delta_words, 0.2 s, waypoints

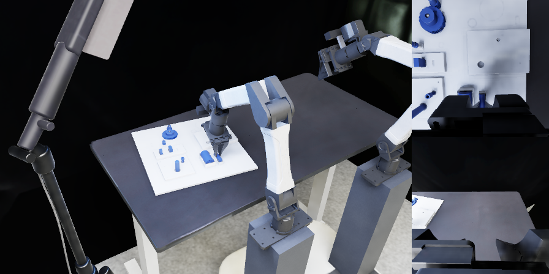R 472 651 1312, -41 64 65, 84 0 54, 74. L 44 849 1075, -11 95 28, 93 0 36, 11. Camera 886, 0 58 81, 100 0 0

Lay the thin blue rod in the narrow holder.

R right 0 tipaway 0 L left 6 up 8 away 14 tipaway 4 tipleft 2 close 11
